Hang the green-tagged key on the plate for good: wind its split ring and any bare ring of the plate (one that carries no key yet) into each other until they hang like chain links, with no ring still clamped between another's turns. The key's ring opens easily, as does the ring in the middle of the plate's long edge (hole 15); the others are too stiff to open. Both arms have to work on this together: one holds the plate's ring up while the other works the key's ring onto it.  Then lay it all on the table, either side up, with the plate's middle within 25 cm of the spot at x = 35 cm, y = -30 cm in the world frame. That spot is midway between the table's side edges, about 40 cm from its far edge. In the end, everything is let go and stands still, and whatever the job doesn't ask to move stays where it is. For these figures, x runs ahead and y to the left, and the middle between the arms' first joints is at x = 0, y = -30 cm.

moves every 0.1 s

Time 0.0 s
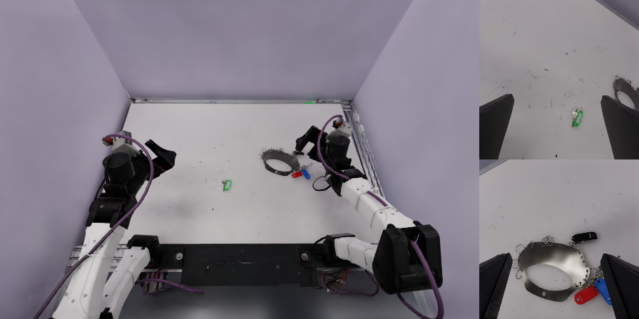C559 R565671374498540592591538486092 L438652350513541590588453508093

L511509505496504503493
L522518510492508505493
L531526513488512508488
L534525514489514510493
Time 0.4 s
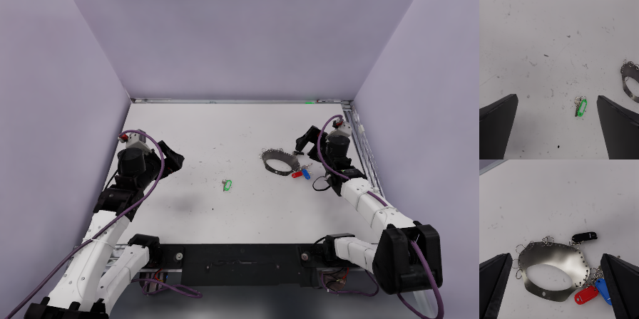C559 R565671374498540592591538486092 L445661352519553582590458507082

L522509511496509509495
L522502511499509509493
L525499511501510509493
L522498512501509508495
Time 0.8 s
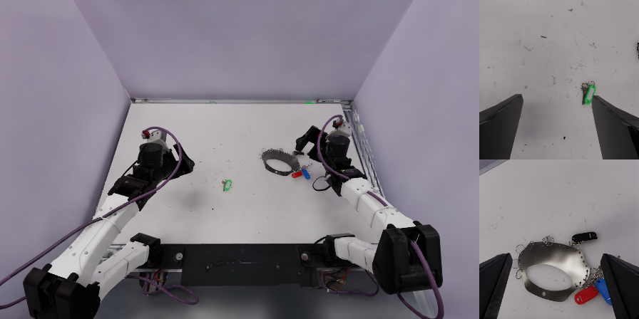C559 R565671374498540592591538486092 L453670353523564574594466500074

L525504510500510509492
L526506509500511510493
L525500509502510508495
L528504509501511509493
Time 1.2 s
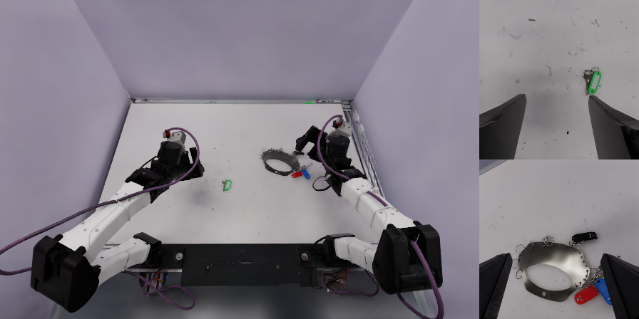C559 R565671374498540592591538486092 L461677353524572565596475492066

L528507508501511509493
L527504508502511508494
L529508505501512509492
L530509504501512510493
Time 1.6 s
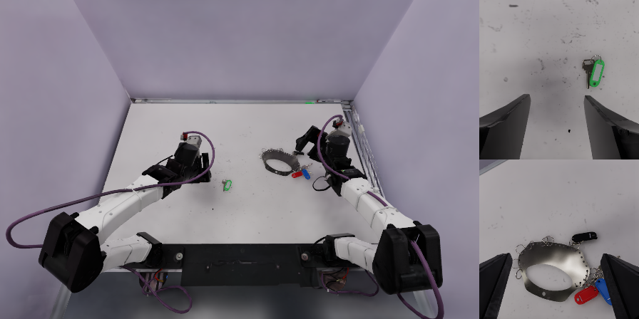C559 R565671374498540592591538486092 L469685351524578558597483482056

L529506505502511508495
L530509502502512509493
L526509501503511509493
L527509501503511509495
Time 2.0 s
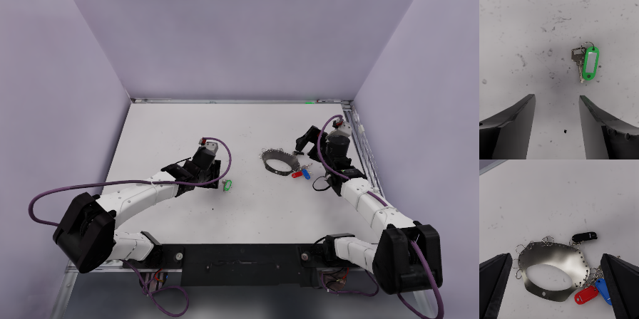C559 R565671374498540592591538486092 L476692348523583552596491472048

L520502504504508505500
L516500505504506504493
L515497506505506503493
L517499504504507504494
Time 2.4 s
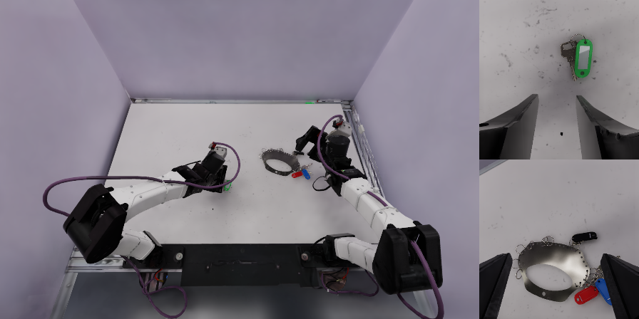C559 R565671374498540592591538486092 L481697346521585548593497464041

L516499504504506504500
L514497505504505503500
L513495506504504502500
L513495506504504501500
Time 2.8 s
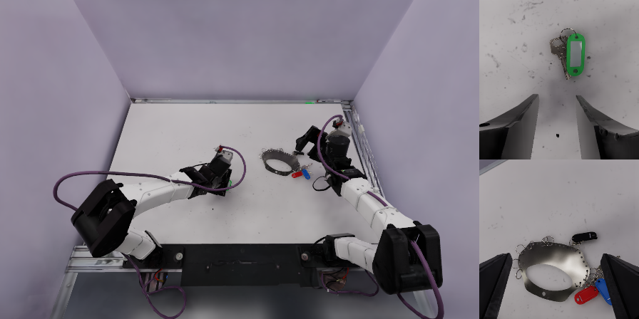C559 R565671374498540592591538486092 L484700344519587546592501460040

L513495506504504501500
L512496505504504502500
L511494506504504501500
L510492508504503500500
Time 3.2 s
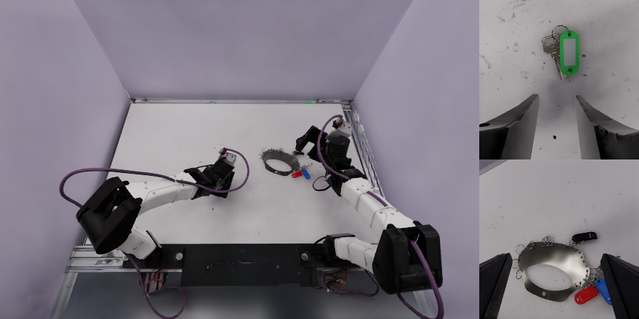C559 R565671374498540592591538486092 L485702343518587545590503457040

L508490509505502499500
L508489509505501499500
L507490509504501499500
L507490508504501499500
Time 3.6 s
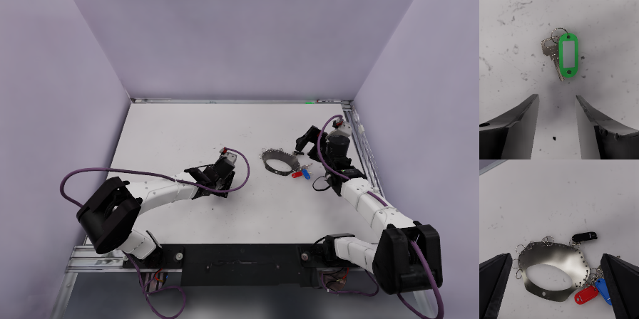C559 R565671374498540592591538486092 L486701344519587546590503457040

L506491507504501499500
L504495504
L501498501
hold
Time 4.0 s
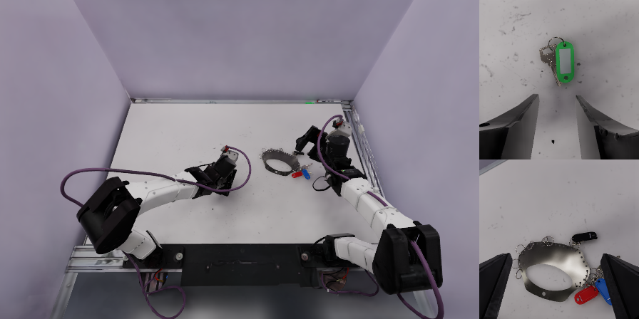C559 R565671374498540592591538486092 L487699345520585548590504456040

hold
hold
L505507505500499500505
L509513508500498500505
L511518511499497500500
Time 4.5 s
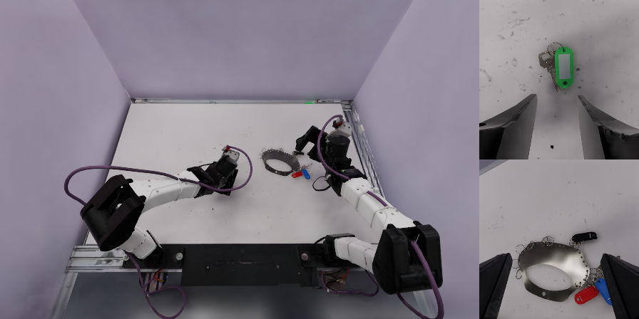C559 R565671374498540592591538486092 L488700346519585549590505456044

L511518510499496499500
L509512509500496498500
L508506507501496498500
L506505506501496498500
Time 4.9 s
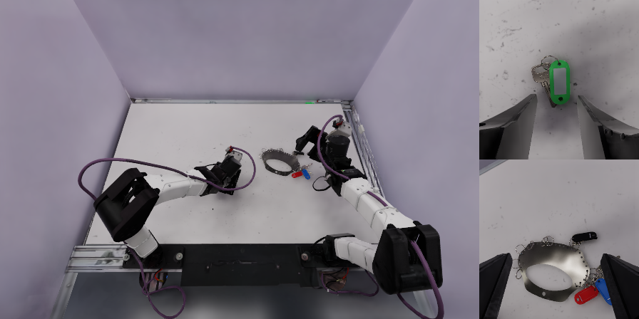C559 R565671374498540592591538486092 L491705349517586549590506457044

L504506505500497498500
L503509504499497498500
L502510504499497498500
L501509503499497498500
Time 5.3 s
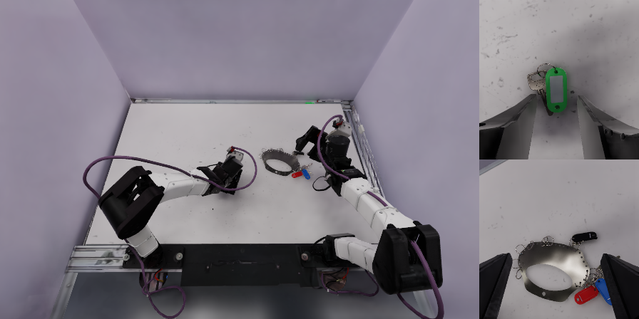C559 R565671374498540592591538486092 L492707350518585549590506458044

L501507502499497498500
L500507501
L499507500
L498506499
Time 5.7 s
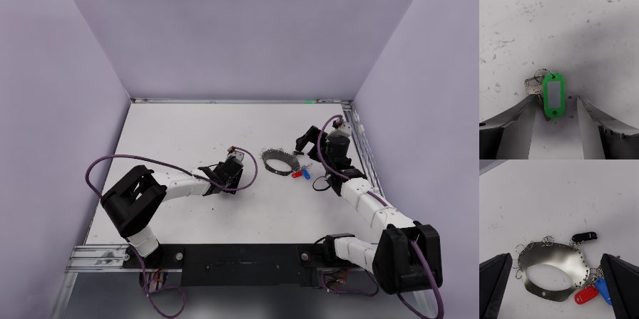C559 R565671374498540592591538486092 L493708351518585550591505458044

L497506498
L497505498
L497506498498498500500
L497506497
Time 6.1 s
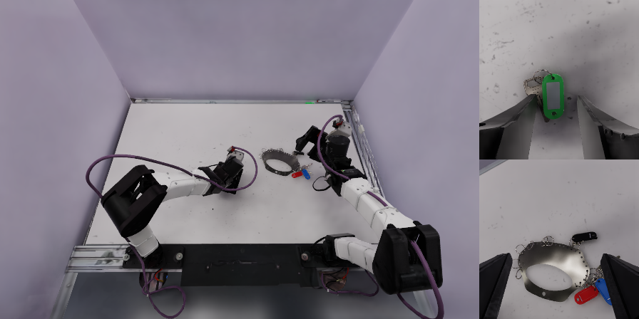C559 R565671374498540592591538486092 L493708351518585550591505459044

L497505497
L498504497
L498503497
L497503497
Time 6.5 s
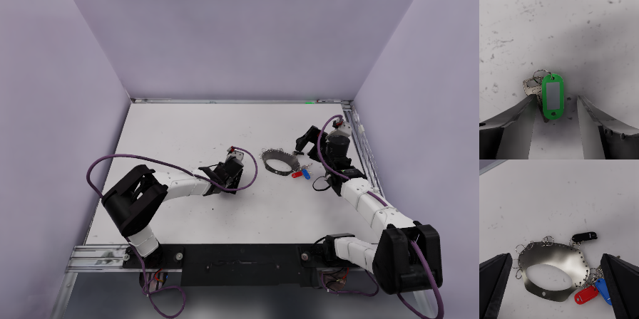C559 R565671374498540592591538486092 L493708351518585550591504459044

L497503497
L497503497
L497503497
L498503497
L497503497
L497503498
L497503497
L497502497499500501460
L497502497499500501460
L496502497499500502468
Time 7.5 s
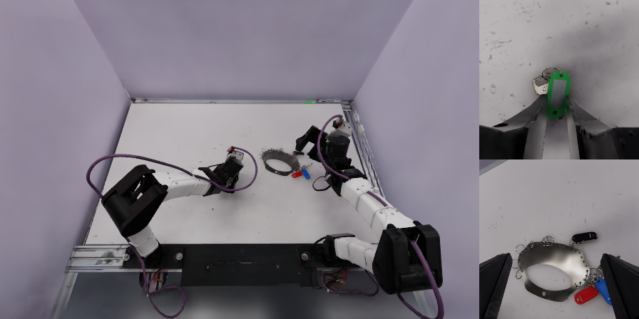C559 R565671374498540592591538486092 L493708351519584550591503460022

L496502497499500502479
L496502498499500502479
L496501498499500502479
L496502498
L496502498
L496501498
L496501498
L496501498
L496501498
L496501498
L497501498
L497501499
L498501499
L498501499
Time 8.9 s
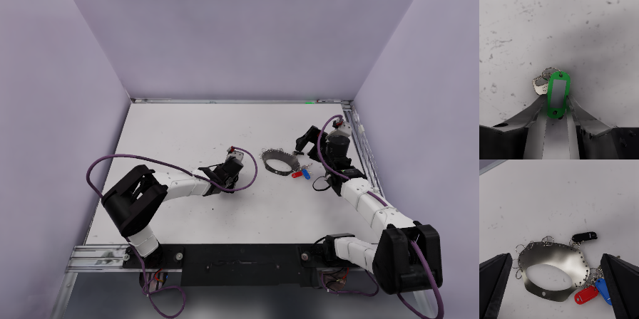C559 R565671374498540592591538486092 L493708351519585550591503460022

L498501499
L498501499
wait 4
R488501505500492499495 L500497499
R476502509500484497495 L500493499
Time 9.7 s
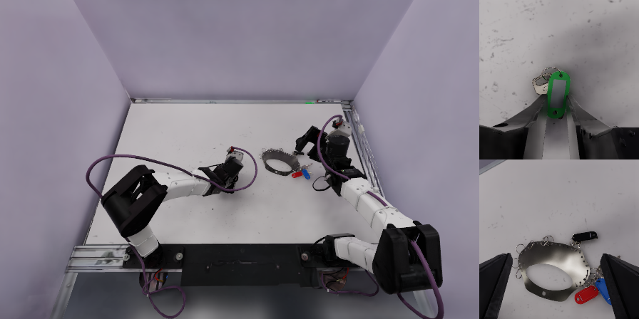C559 R565671374498540592592538486091 L493708351519585550591504460022

R465502513501477496490 L500484500
R459496516503473496493 L502476501
R455486518507471496489 L508473508498495495490
R454482518510470496493 L515470517497489490490
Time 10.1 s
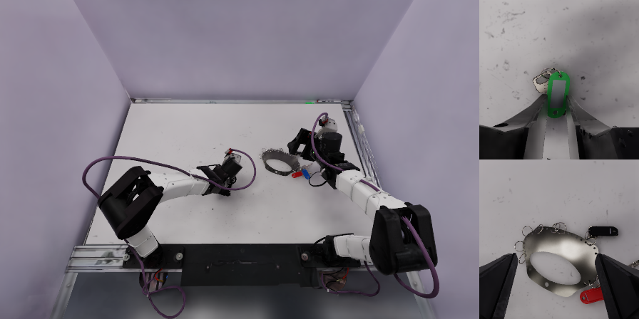C559 R555677376479546586594534505078 L487708347511589543592508461021

R453484516511469497489 L523467526497484485490
R453486514511469497493 L529467530497480482490
R454487513511469497489 L530472528496479481490
R454486511512469498493 L530474526495478481490
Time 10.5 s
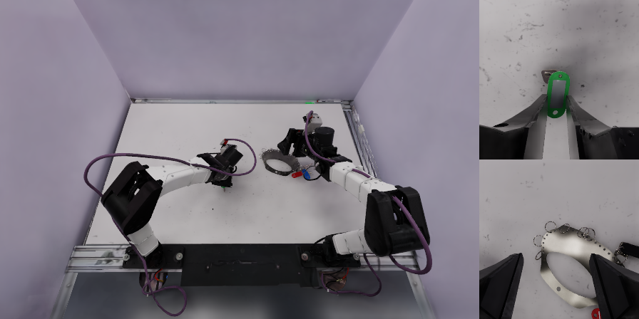C559 R543678378458544579590532530066 L488703351508592538597502477021

R455486509513468498489 L529473526496477481490
R455487507514468499493 L528471528496476481490
R455488505514468500489 L528470528497476481490
R456489504515469500494 L526471528496476481490
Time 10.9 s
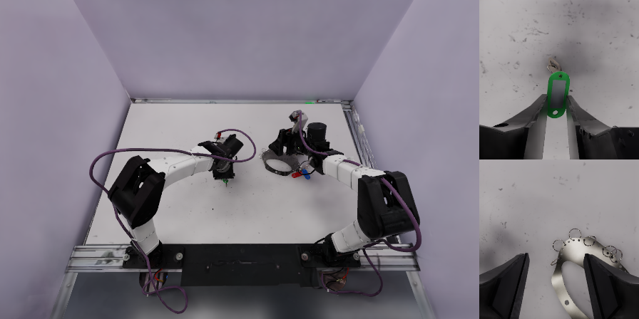C559 R533680378438540567579529555054 L489699355506595531600494499021

R457489502515469501490 L525471528496475481490
R458489500516469502493 L524471528496475482490
R459490498516469503489 L523471528497475483490
R460490497516469503493 L522471527497475483490
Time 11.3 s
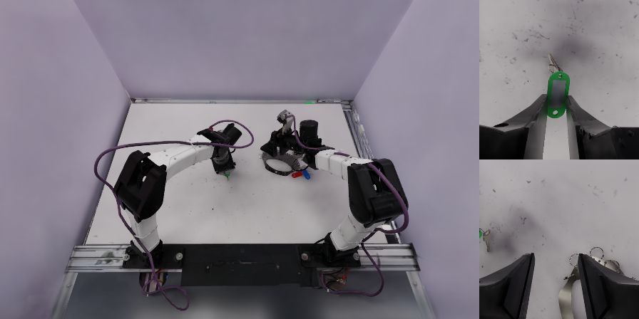C559 R523682377422535552561524575043 L489695359506597525597488522021

R461491495517469504489 L521471527497475483490
R462492493517469505493 L519471528497474484490
R463493491517470506489 L518470528497474484490
R465495489516470506493 L518471527497474485490
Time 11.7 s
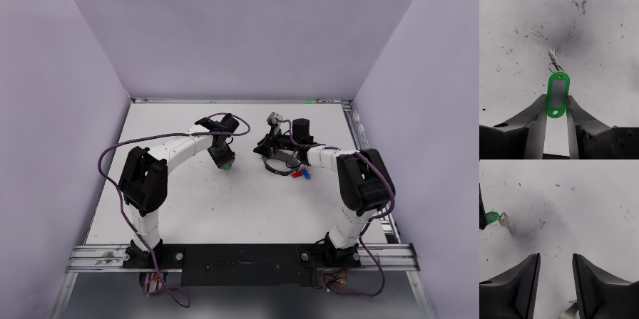C559 R514684375410528534540517590031 L488691363507598518588486545021

R474492492514477505495 L518475523499480487490
R477491491513479506493 L517477522500481487490
R480492491512480506494 L516478521500483488490
R479493492512481506495 L516477523501483488490
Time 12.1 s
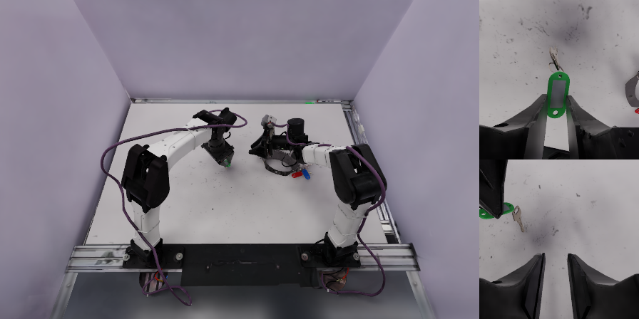C559 R510685373405523520523511597023 L487688364506599513579487560021

R482494493510484505500 L517479524503487488490
R485494492509486505494 L517480522504488489490
R487493493508487505494 L516481521504489489490
R487494494508487505495 L517480523504488489490
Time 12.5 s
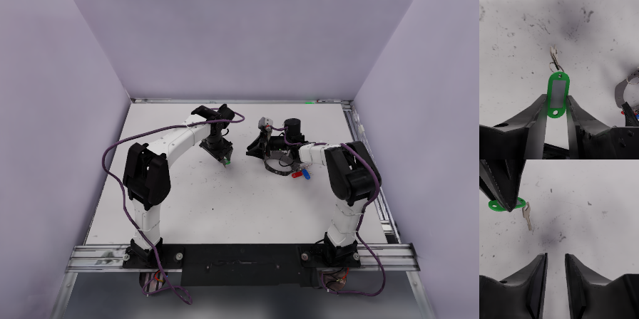C559 R507686371403519512513506599017 L486686365507599510572488568021

R486496494508487505500 L516480525504488489490
R486496493508486505500 L516480525504488489490
R487496493507488505500 L516482523505490490490
R490494495506490504500 L516484521506493490490
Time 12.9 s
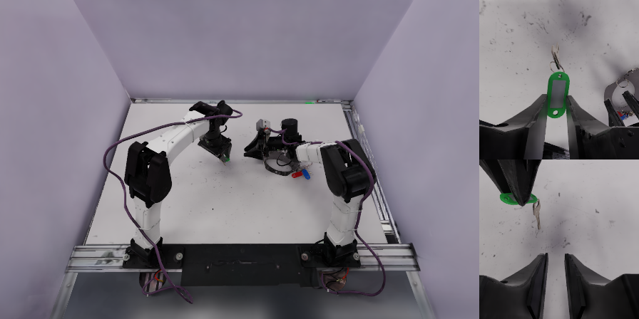C559 R505687369401516504505502600017 L485685367507599508566489575021

R493494496504493503500 L517485519507495491490
R494493497504494502500 L518485520507496491490
R495494498503495502500 L518485520508497491490
R495495498502496502500 L518485521508497491490
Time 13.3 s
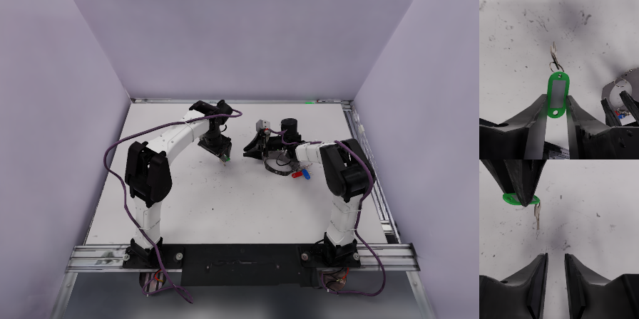C559 R504686369401515502502500600017 L486684367509599508564489576021

R495495497501496502500 L516487519508498492490
R496496498501497501500 L513491516507499493490
R497498498 L509495512505499496490
L505498507503500498490
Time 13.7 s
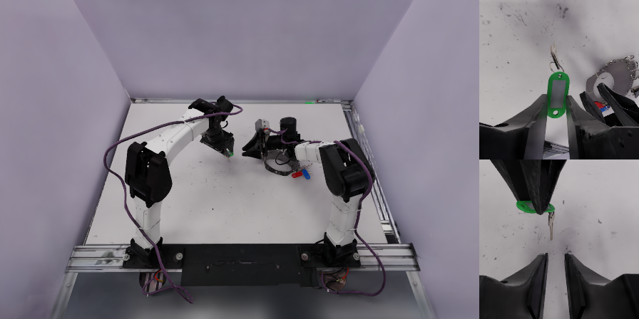C559 R503685369401514500499498600017 L489681371514598513561481577021

L502499504
hold
hold
hold
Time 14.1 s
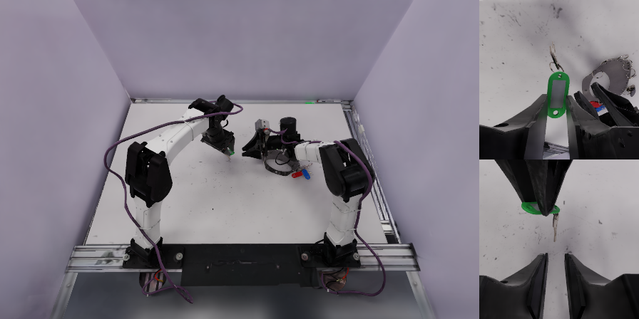C559 R503685369401514499499498600017 L490681372515598514561479576021

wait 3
R493501500499496500500
R485501500500492500500
R480500500500489500500
R480499498500489500500
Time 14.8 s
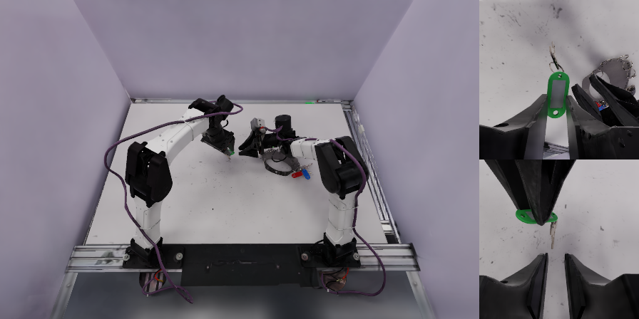C559 R499685370401514493493498600017 L490681372515598514561479576021

R485499496500490500500
R492500496499493500500
R494501496499494500500
R494501496499494500500
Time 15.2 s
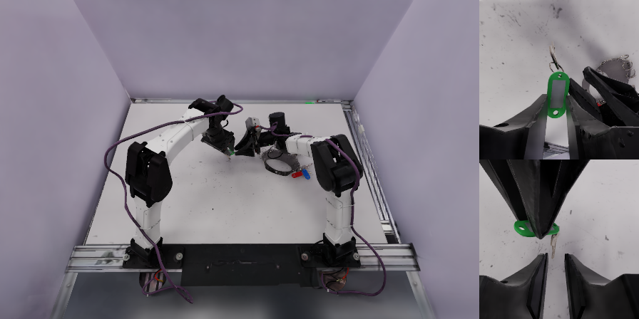C559 R496685370402514487486497599017 L490681372515598514561479576021

R492500497499494500500
R490499496499493500500
R490499496499493500500
R494499496499495500500
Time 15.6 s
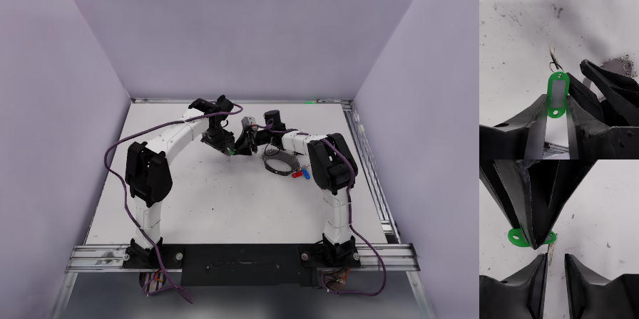C559 R493685370403515482481497598017 L490681371515598514561480576021

R498499495499497500500
R501500495
R501498496
R501498497
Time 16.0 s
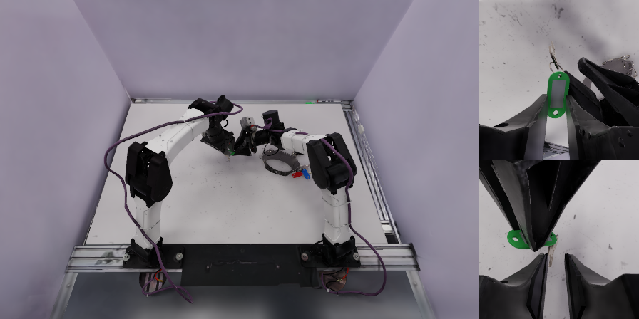C559 R493686370403515481480497598017 L490681371515598514561480576021

R500498497
R500498497
R500498498
R500498498
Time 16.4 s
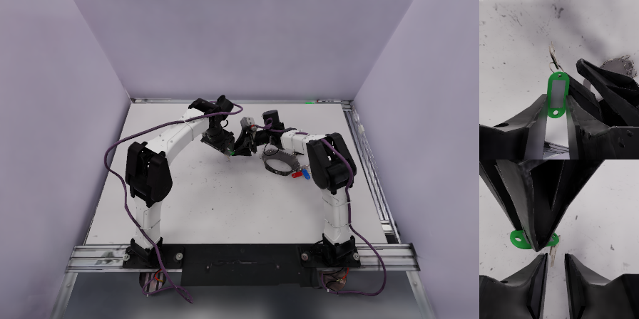C559 R493686369403515480479498598017 L490681371515598514561480576021

hold
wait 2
R498499499
R495498498
R492498496500499501500
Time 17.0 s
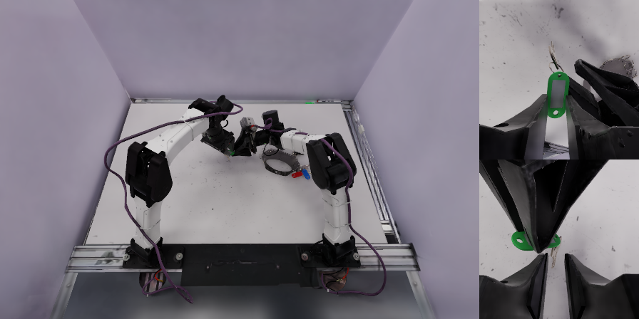C559 R492685369403514479479498598017 L490681371515598514561480576021

R491497496
R493498498
R496499500
R497499500
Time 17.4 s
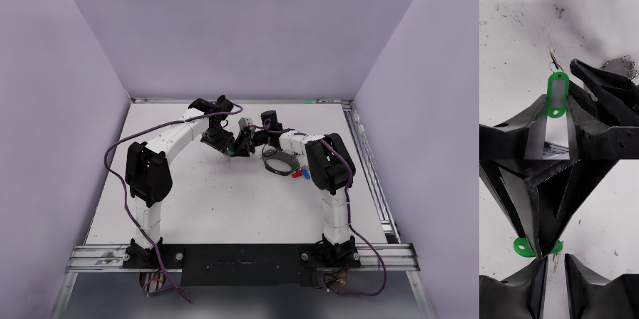C559 R491685368403514478478498597017 L490681371514598514562480576021

R497499500
R497499500
R497499500
R497499500
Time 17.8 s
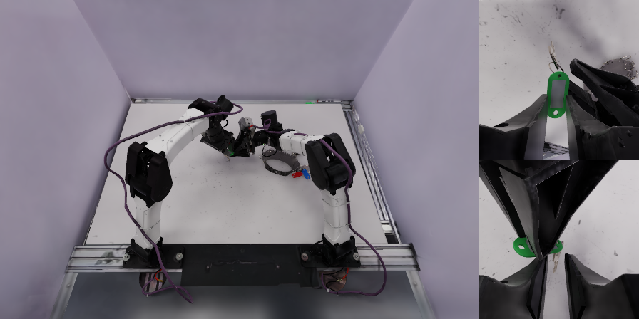C559 R491685368403514478478498598017 L489681371514598514562480576021

R497499500
R497499500
R498499500
R498499500
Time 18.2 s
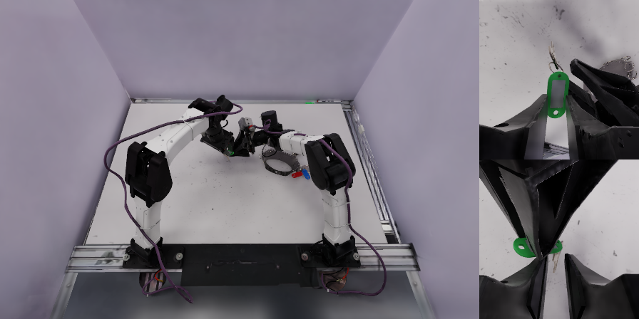C559 R491685368403514479478498598017 L489681371514598514561480576021

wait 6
R497499499
R494499498
R494499498
R495499498
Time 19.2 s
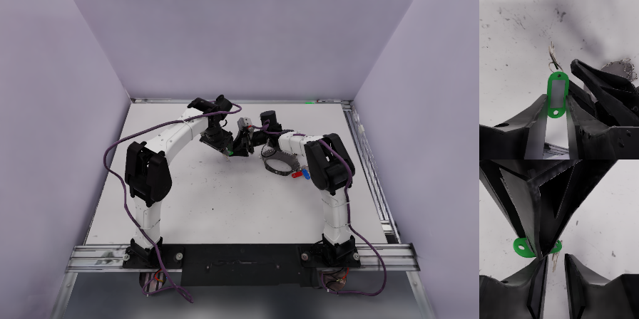C559 R490685368403514480479497598017 L488681372514598514561481577021

R497499498 L502500501
R497498498 L503500501
R497498498 L503500501
R498498498 L503500501
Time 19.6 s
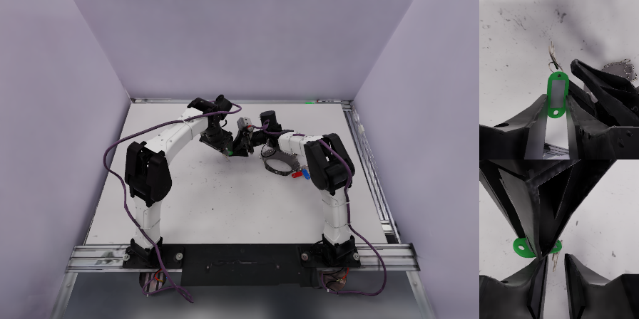C559 R490685368403514480479498598017 L488681372513598514561481577021

R498498498 L503500501
R498498498 L503500500
R498499498 L503500500
R498498498 L503500500
R499498498 L503500500
R499498498 L503500500
R499498498 L503500500
R499499498500499504500 L503500500
R500499498499499507500 L503500500
R501499498498499511500 L503500500
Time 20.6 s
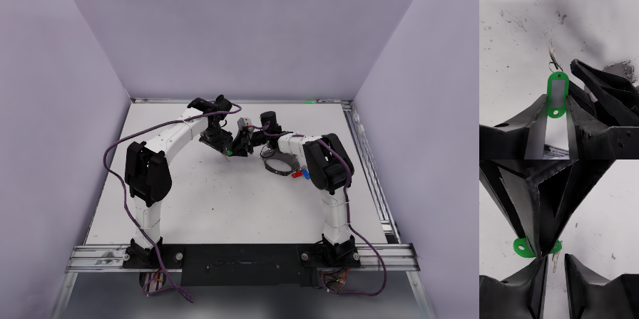C559 R489685368403511480479498598017 L488681372513598514561481577021

R502498499498499512500 L504500500
R503498500498500509500 L504499501
R505496503499501506500 L504500501
R506495505500503503500 L502500500
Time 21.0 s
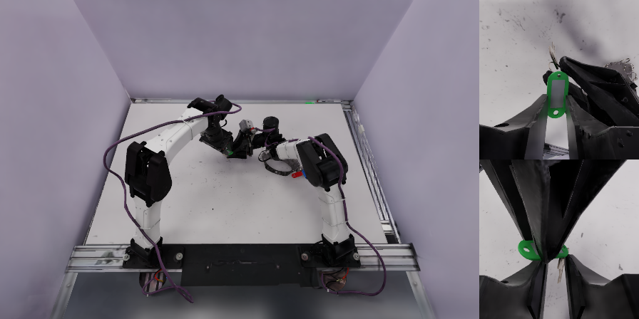C559 R488686367403502476476498597017 L488681372514598514561481577021

R506496506501503501500 L502500500
R506496506501503501500 L502500500
R506496506502503501500 L502500500
R506496506502503501500 L502500500
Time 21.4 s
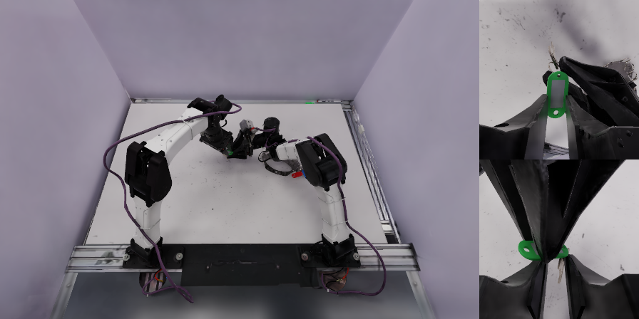C559 R488686366403501476476499597017 L488681372514598514561481577021

R505496506502503501500
R505496506502503500500
R503497505
R502497504
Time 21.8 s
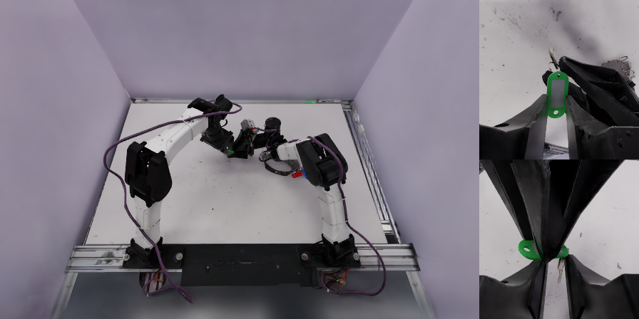C559 R489685367403501477477498597017 L489681372515598515561479576021

R502497503 L499501498
R502498503 L498501498
R501498502 L498501498
R501498503 L498501498
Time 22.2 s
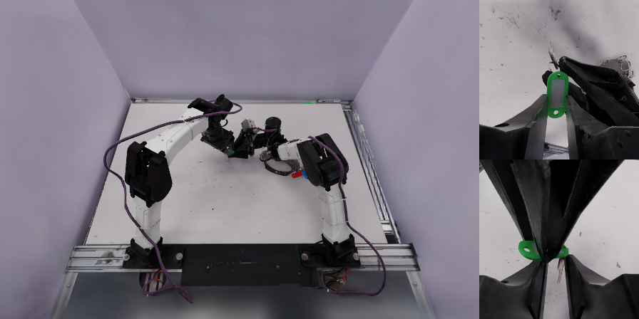C559 R489685367403501478478498597017 L490681372515598515561479576021

R500498502 L497501498
R500498502 L497501498
R500498502 L497501498
R500498502 L497501498
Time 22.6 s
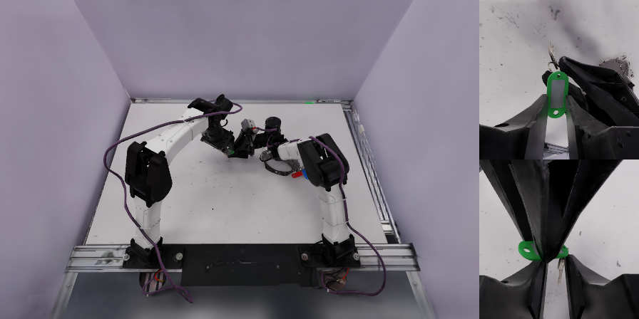C559 R489685367402502478478499598017 L490681372515598515561479576020

R500498502 L497501498
R500498502 L497501498
R500498502 L497501498
R500498502 L497501498
R500498502 L497501498
R500498502 L497501498
R501497504 L497501498
R502496506 L497501498
R502496507 L497501498
R502496507 L497501498
R502495507 L497501498
R501496507 L498501498
R501496506 L498501498
R501496506 L498501498
R501496506 L499501499
R500496506 L499500499
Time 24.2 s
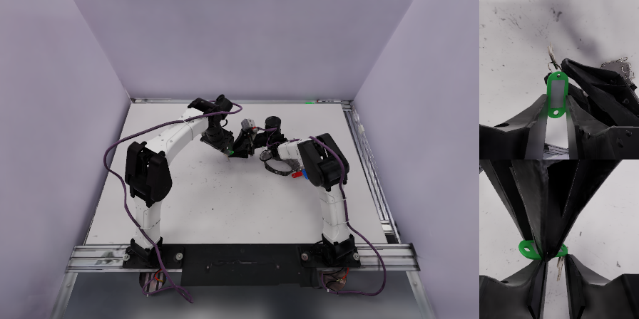C559 R489685367403502477477499597017 L489681372514598515561479577020

R500497505
R500498504
R499499503 L502500498
R499500502 L502500498
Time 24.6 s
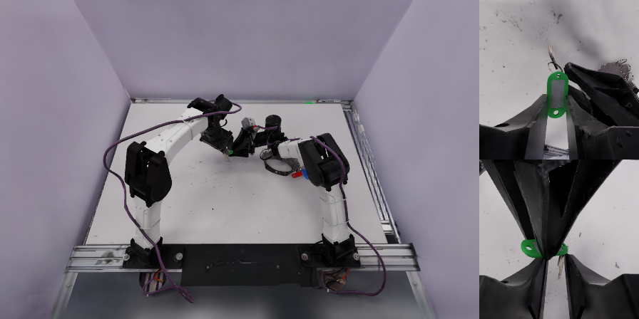C559 R490684368403501477477498597017 L489681373514598515560479577020

R499500502 L502500498
R499500502 L502500498
R499500502 L502500498
R499500502 L502500498
R499500502 L502500498
R500500502 L502500498
R500500502 L502500498
R500500502 L502500498
L502500498
R499501502503502501500 L502500498
R499501502505503502500 L502500498
R499502501508505502500 L502500498
R500504501509506502500 L502501497
R501506499506506501500 L502503496
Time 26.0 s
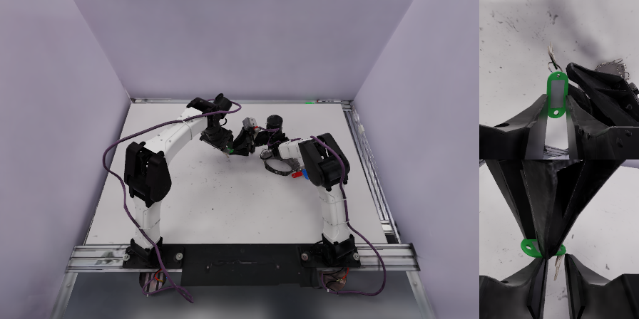C559 R490683369402500479479490597017 L489680374515597517560478577020

R501506498503505500500 L502503495
R501507498500504499500 L502502495
R501507497498504499500 L502503496
R501507497498504498500 L501502496
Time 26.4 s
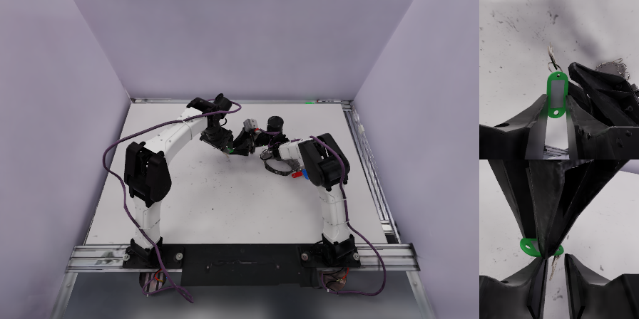C559 R490683370402500481482486597017 L489681373514598515560479577020

R501507497497503498500 L501502496
R501507493496500498500 L501501502
R501509490495497498500 L500498507503499499490
R502517488493496497500 L496494512505498499490
